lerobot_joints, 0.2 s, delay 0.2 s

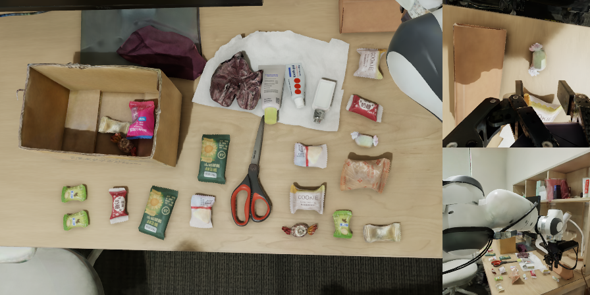R joints -45 73 65 -68 -66 108 -71, 752 -117 67, 4 -2 -100, -100 2 -4, 44. Camera 469 132 868, 19 12 -97, -14 -98 -15
{"j1.pos": -45.1, "j2.pos": 73.5, "j3.pos": 64.8, "j4.pos": -68.2, "j5.pos": -65.7, "j6.pos": 107.7, "j7.pos": -71.4, "grip.pos": 49}

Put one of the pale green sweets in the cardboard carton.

{"j1.pos": -44.8, "j2.pos": 74.5, "j3.pos": 64.9, "j4.pos": -65.7, "j5.pos": -64.4, "j6.pos": 105.4, "j7.pos": -75.4, "grip.pos": 50}
